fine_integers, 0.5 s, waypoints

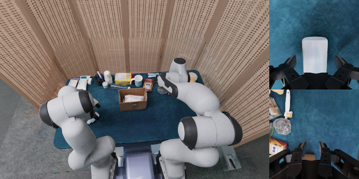R 438 -266 266, 0 0 -100, -100 -6 0, 30. L 353 364 31, 0 0 -100, -65 -76 0, 85. Camera -181 17 1224, 56 -1 -83, -4 -100 -1
43812,-26572,26576,22832,-21570,90,3017,35339,36355,3148,29473,-10861,-45,8483

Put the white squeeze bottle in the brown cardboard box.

43816,-26563,26566,22825,-21562,81,2974,35406,36399,3282,29497,-10879,-34,4500
